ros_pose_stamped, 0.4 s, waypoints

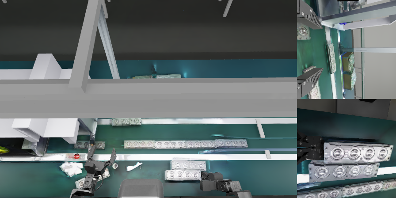R 203 -350 21, 25 31 -92, 96 0 27, 0. L 371 231 121, 95 -16 -28, -16 -99 0, 108. Camera 54 -39 1281, 48 1 -88, 0 -100 -1
right_pose: {position: {x: 0.2030, y: -0.3505, z: 0.0207}, orientation: {x: -0.678, y: -0.706, z: -0.204, w: 0.016}}
right_gripper: {position: 0.0000}
left_pose: {position: {x: 0.3711, y: 0.2315, z: 0.1211}, orientation: {x: 0.798, y: -0.065, z: 0.597, w: 0.050}}
left_gripper: {position: 0.1078}

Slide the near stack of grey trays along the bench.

right_pose: {position: {x: 0.2026, y: -0.3001, z: 0.0236}, orientation: {x: -0.667, y: -0.712, z: -0.218, w: 0.024}}
